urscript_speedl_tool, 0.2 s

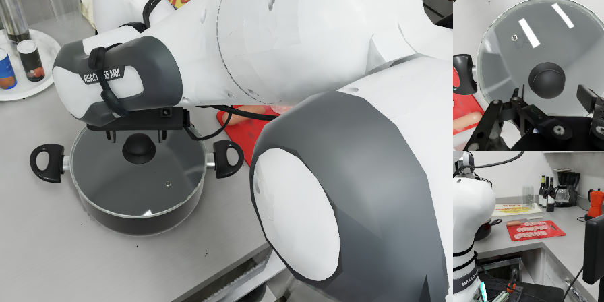R -84 694 507, 0 100 -1, -100 0 -7, 76. Camera 857, 9 81 57, 99 -10 0

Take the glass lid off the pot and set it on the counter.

speedl(in_tool([0.000, -0.002, 0.027, 0.00, 0.00, 0.00]), a=5)
rq_move(32)
